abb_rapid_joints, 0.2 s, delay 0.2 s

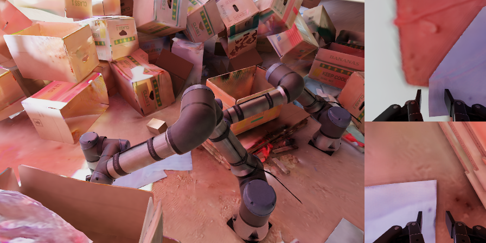R joints -28 -144 -55 -72 90 101, 495 277 35, 0 1 -100, -63 -78 0, 42. L joints -44 -125 -89 -56 90 70, 565 773 34, 0 0 -100, -41 -91 0, 41. Camera -163 911 940, 59 -52 -62, -65 -76 0
T_ROB_R: MoveAbsJ [-27.7,-143.7,-54.6,-71.5,90.3,101.0], vmax, fine, tool0;
T_ROB_R: g_MoveTo 41.5;
T_ROB_L: MoveAbsJ [-44.4,-125.2,-88.5,-56.0,90.0,69.8], vmax, fine, tool0;
T_ROB_L: g_MoveTo 40.9;

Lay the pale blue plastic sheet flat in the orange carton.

T_ROB_R: MoveAbsJ [-27.6,-144.1,-54.9,-70.9,90.3,100.9], vmax, fine, tool0;
T_ROB_R: g_MoveTo 41.0;
T_ROB_L: MoveAbsJ [-44.4,-125.7,-88.9,-55.3,90.0,69.8], vmax, fine, tool0;
T_ROB_L: g_MoveTo 41.3;
